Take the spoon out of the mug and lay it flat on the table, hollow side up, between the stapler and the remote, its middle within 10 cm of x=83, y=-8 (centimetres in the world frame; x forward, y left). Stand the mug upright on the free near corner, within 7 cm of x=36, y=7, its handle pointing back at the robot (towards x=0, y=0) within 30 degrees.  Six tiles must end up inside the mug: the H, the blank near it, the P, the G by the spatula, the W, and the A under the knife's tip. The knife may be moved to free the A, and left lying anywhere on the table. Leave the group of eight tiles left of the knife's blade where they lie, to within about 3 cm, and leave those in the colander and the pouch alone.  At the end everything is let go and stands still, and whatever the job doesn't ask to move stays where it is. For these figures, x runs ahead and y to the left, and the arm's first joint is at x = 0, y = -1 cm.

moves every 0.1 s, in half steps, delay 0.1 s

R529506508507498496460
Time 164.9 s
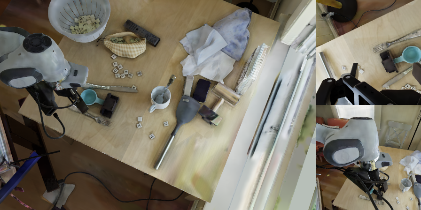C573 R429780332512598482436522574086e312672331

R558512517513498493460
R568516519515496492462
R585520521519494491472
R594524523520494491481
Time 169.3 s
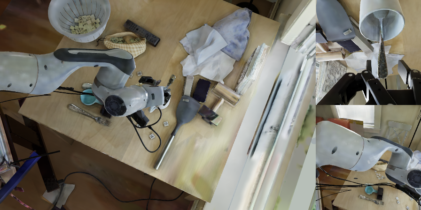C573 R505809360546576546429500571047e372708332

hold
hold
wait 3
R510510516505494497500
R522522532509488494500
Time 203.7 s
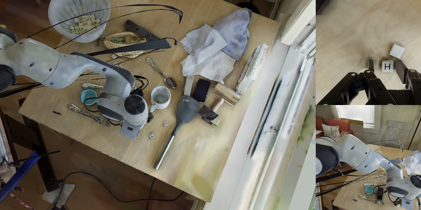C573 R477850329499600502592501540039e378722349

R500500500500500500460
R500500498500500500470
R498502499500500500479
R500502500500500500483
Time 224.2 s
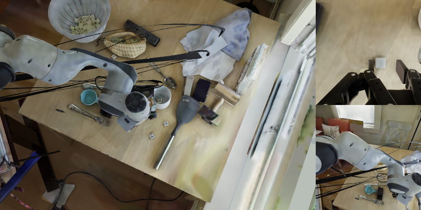C573 R480846337500600509600500501041e378722350

R492496502
R494494501
R497492503
R497492503
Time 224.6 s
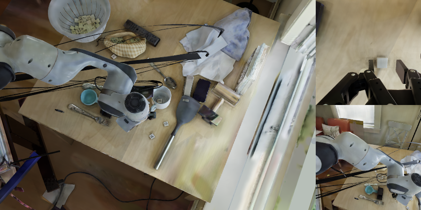C573 R479846337500600509600500501041e377721350

R497494503
R496496501
hold
hold
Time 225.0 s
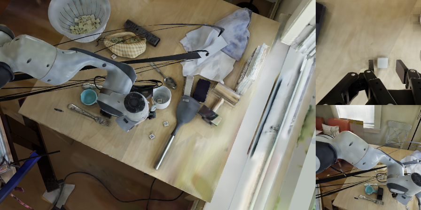C573 R479845337500600510600500501041e377720350

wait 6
R503506497
R505512497500500502500
R505514497
R507520496
R507526496
R509526496
R510528498
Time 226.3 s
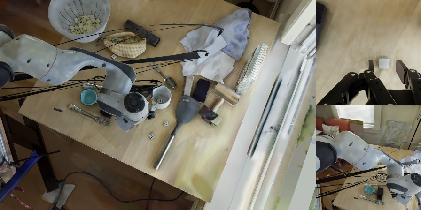C573 R478846337500600510600500501041e377721351

R512530497
R514528499
R516530498
R518532498
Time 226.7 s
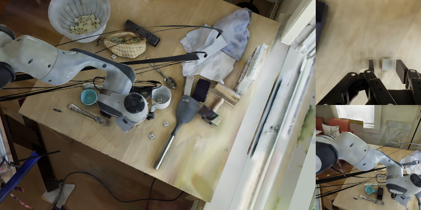C573 R477848337499600510600501501041e378722351

R520528497
R520530497
R520530499
R520532497
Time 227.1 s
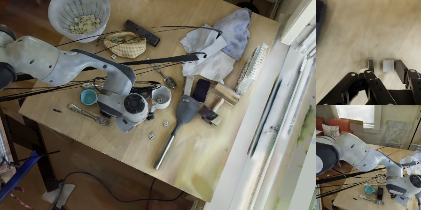C573 R477849337499600509600501501041e378722351

R500500500
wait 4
R498498500
R500498502500500500460
R500498502500500500460
R500498502500500500460
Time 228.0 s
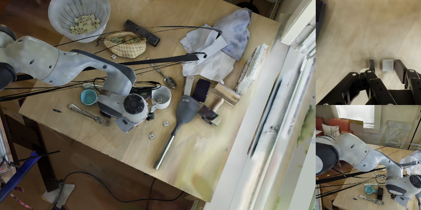C573 R478849337500600510600500501025e378722351

R499500502500500502470
R498502500500500502479
R500502500500500502483
R500502500500500502483
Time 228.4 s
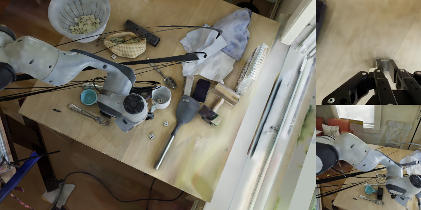C573 R477849337499599510600501501016e377721350

R500502500500500502483
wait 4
R500458500
R500416500
R500370498
R499336496
R511336510494492499490
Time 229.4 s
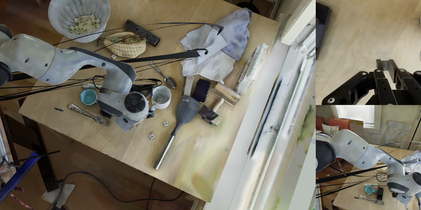C573 R479837337499599511600501502016e375717350

R521352528491482498490
R540406546489472497490
R556456554485464497490
R553492543485468497490
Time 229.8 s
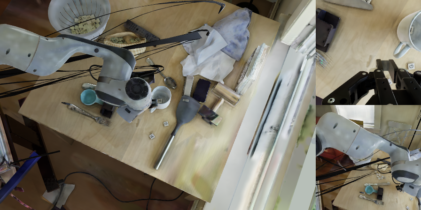C573 R483817343500600510599499513016e372711350

R561516539485464497490
R564524534485464497490
R565522532487466497490
R557518525489474497490
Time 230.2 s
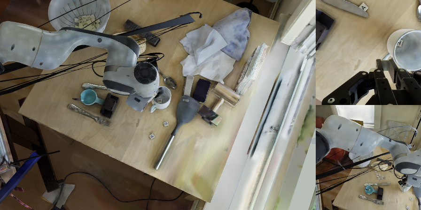C573 R489818350499600505596499529016e374716352

R552514520489478498490
R546510514491480498490
R544508512491480498490
R540508511493482498490
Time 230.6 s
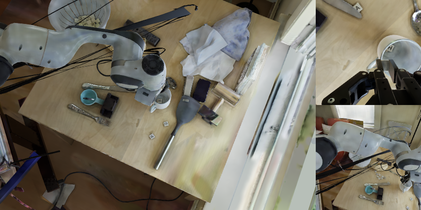C573 R494819354499600503592499538016e377722353

R535510510493484498490
R531510511493486498490
R529510511491486498490
R530510513491486498490
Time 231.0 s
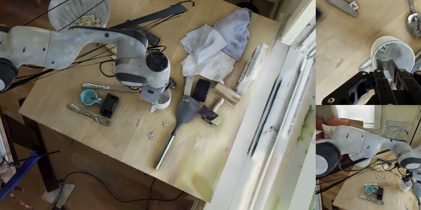C573 R497819356500600502590499544016e379727352

R525510510494490499490
R520510506496492499490
R516510500496494499490
R514510499496496499490
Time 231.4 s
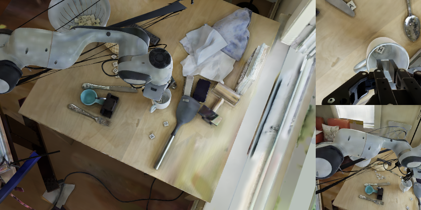C573 R499820357500600501589500546016e380730352

R510508500496496499490
R509508502496496499490
R507506502
R504506501
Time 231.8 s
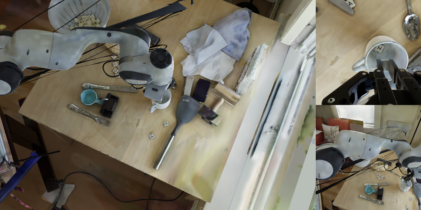C573 R499820356500600500588500547016e381732351

R504502501
R502500500
hold
R499498496
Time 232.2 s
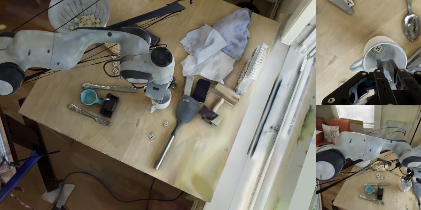C573 R500821357500600499588500548016e381733351

R497498497
hold
hold
hold
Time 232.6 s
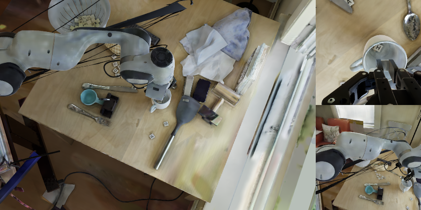C573 R500821356500600499588500548016e382734351

hold
R502526500
R508552500
R508572500
R513582501
R517570504
R522554507504502493490
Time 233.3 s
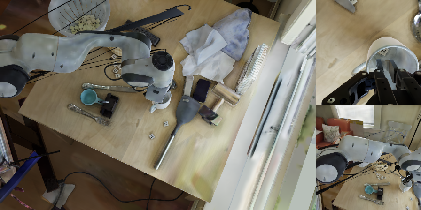C573 R498831355497600498588504548016e383738351

R523534509504502493490
R521520511506502492490
R521510511506502492514
R519506512506502492508
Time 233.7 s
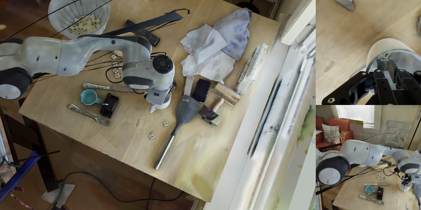C573 R499834355498600497587503548016e383742351

R519506512505502495508
R517508512505502495500
R515508511505502495500
R512510507505502497500
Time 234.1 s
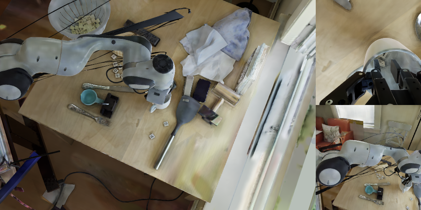C573 R500835356499600498587502548024e383743350

R510506506
R507504502
R504502501
hold
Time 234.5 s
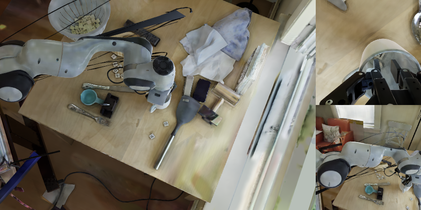C573 R501835356500600500588500548024e384744350

hold
R490466500
R482432500
R484388500
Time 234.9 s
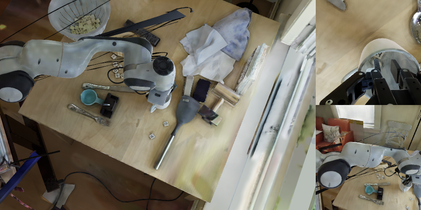C573 R502834356501600500588499548024e384742350

R484350500499498502500
R469356466497496505500
R453376433496494507500
R442426403496492509500
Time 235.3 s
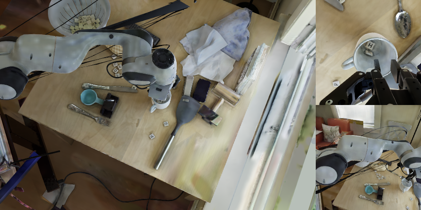C573 R505815355505600501588495548024e382735349

R433468391497492511500
R430492389497492511500
R442498419498492509500
R449516432498492507517
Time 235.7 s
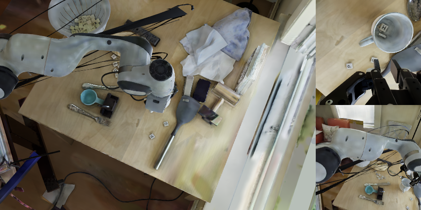C573 R500813340502600501587498549024e380727346

R453532441497490505517
R456546438497490503515
R459562442499490502506
R463570447499492502500
